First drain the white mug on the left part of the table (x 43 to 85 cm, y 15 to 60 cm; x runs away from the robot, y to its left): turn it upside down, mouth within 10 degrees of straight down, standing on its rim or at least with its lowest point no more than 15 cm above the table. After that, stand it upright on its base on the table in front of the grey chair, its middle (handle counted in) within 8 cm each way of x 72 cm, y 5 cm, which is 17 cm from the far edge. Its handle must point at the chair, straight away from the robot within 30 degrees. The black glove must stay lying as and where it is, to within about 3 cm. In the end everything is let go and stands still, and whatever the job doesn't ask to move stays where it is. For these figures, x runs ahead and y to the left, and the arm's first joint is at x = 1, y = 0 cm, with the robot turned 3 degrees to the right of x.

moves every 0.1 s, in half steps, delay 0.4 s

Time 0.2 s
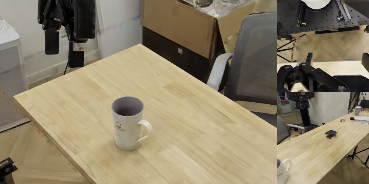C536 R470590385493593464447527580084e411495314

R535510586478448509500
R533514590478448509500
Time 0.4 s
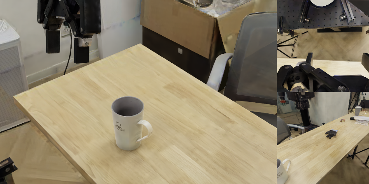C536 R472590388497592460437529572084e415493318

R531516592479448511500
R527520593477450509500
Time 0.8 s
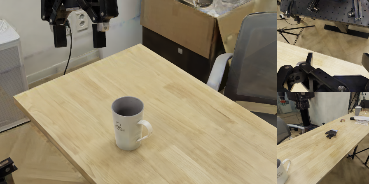C536 R475591397505588453423533554084e424490327

R517532593473452510500
R515538593472452508500
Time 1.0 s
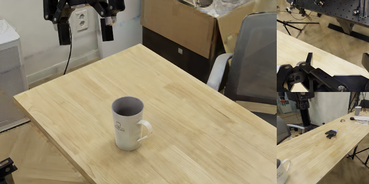C536 R477593403510586450416534542084e430490334

R513542593472452506500
R509548592472454506500
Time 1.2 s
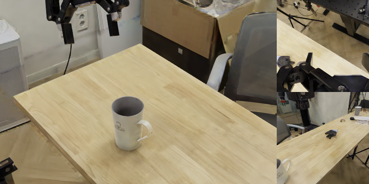C536 R479596411517583447410535526084e437491342

R507552590472454506500
R506538568478468503500
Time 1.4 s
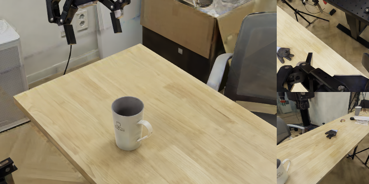C536 R480599417523580444407535512084e442493349

R506542566478468503500
R506544568476466501500
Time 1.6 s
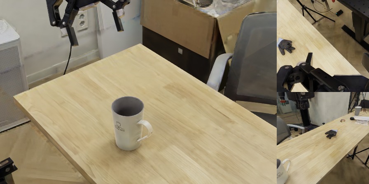C536 R481603423530577443406535498084e447496356

R505534558480472501500
R499544560480470501500
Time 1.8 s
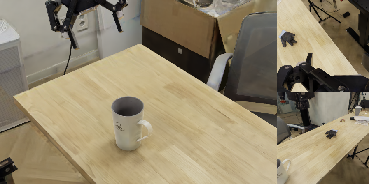C536 R481606427534574442407534489084e449498361

R500552562478468499500
R503542554480472499500
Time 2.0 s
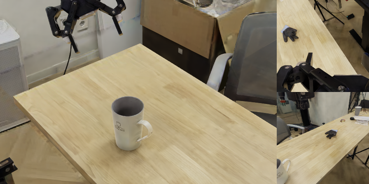C536 R481610431539572442408533480084e452502367

R499552554478472497500
R501558556478470497500
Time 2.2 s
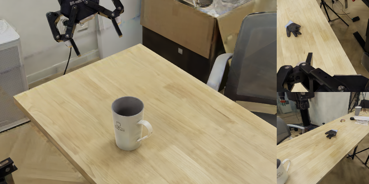C536 R481614435543569442410532471084e454505372

R503552550480472497500
R501560550478472497500
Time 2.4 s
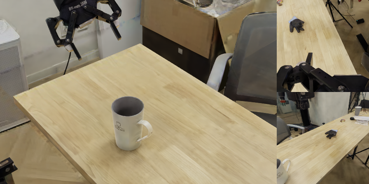C536 R481618438548567443413531463084e455509376

R503564550478470495500
R503558548480472495500
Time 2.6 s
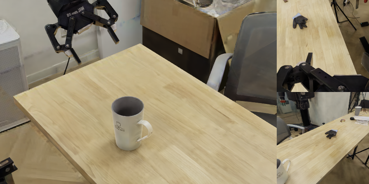C536 R480623442554563444417529453084e455514382

R501564546478472493500
R501568546478470493500
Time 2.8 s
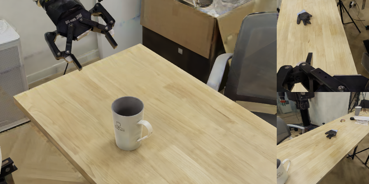C536 R479629445558561446421527445084e455518386

R501564544478472493500
R500570542478472493500
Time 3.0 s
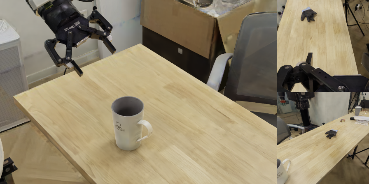C536 R479634448563558448426525438084e455522390

R500574542477472491500
R500572540479472491500
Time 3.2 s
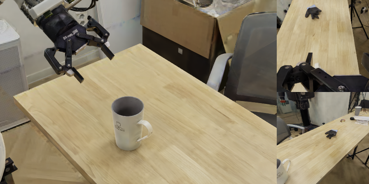C536 R479638450566556450429524433084e454526393

R498576538479472489500
R498580538479472489500
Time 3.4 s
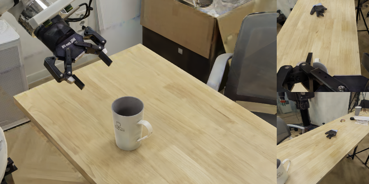C536 R478645453572552453437520425084e452532397

R498578538479472489500
R500582536479472489500
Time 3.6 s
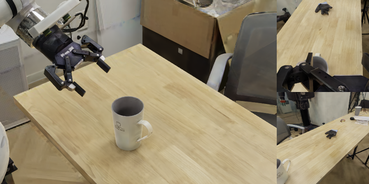C536 R478650454575549456441518421084e451536400

R500582534479472491500
R500576534481476491500
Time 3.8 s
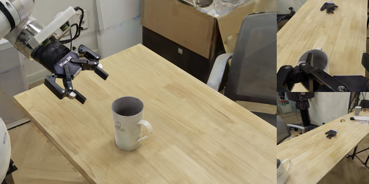C536 R477658456580545460449515415084e448543403

R502562532486480493500
R502552530488482493500
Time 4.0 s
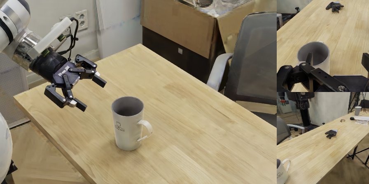C536 R476663458583542463454512412084e446547405

R504542528490486495500
R503534526492488496500
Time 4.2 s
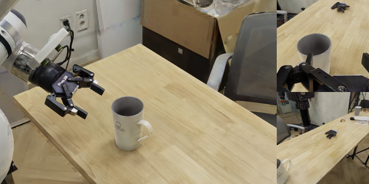C536 R476671459587538468462508408084e443555407

R503528526494488496500
R505524524496490496500
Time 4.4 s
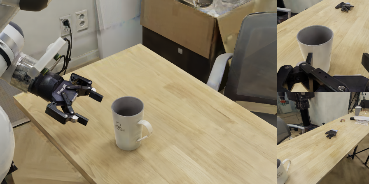C536 R475674459588536470465506406084e442558408

R503522524496490496500
R503520522496492498500
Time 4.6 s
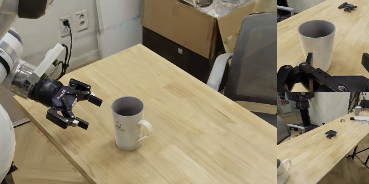C536 R475678460590534472469504405084e440562409

R503520522496492498500
R503520522496492498500
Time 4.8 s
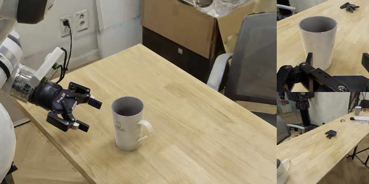C536 R475680460591533474471503404084e439564409

R505514522496492498500
R505508520498494498500
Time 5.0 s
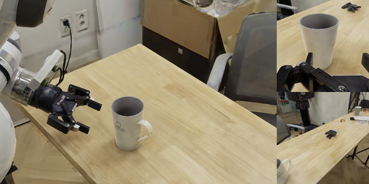C536 R475682461591532474472502404084e439566409

R505502520
R505500520
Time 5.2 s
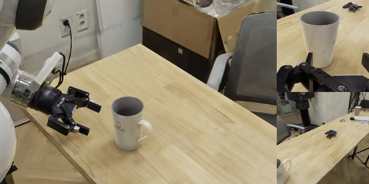C536 R475683461591532475474501404084e438567409

R505498518
R505500518
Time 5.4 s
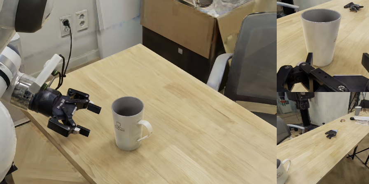C536 R475684461592532476474501403084e438568409

R503500514
R500502508
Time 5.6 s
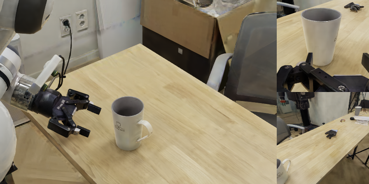C536 R475684461592531476475501403084e438568409

R500502504
hold
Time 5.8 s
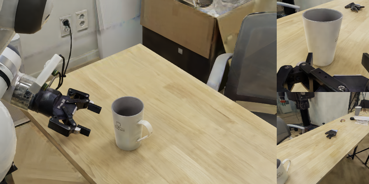C536 R475684462592531477475501403084e438569409

hold
hold
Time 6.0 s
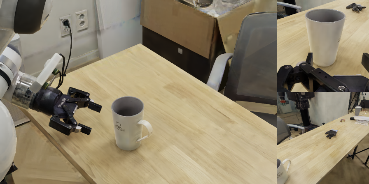C536 R475684463592531477476500403084e437569409

hold
hold
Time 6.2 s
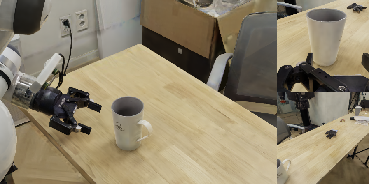C536 R475684463592531478476500403084e437569409

R514512507500494500500
R529524514500488500500
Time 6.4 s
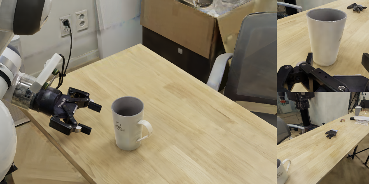C536 R475684464592531478476500403084e437569409

R552532505500484500500
R570534494500482500500
R555526487498488500500
R551518481500490502500
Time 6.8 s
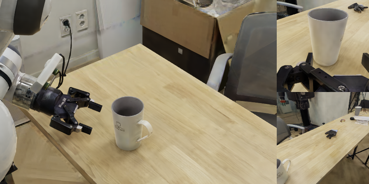C536 R476685465593531479478501402084e437570409

R547510481500492502500
R531504484502494502500
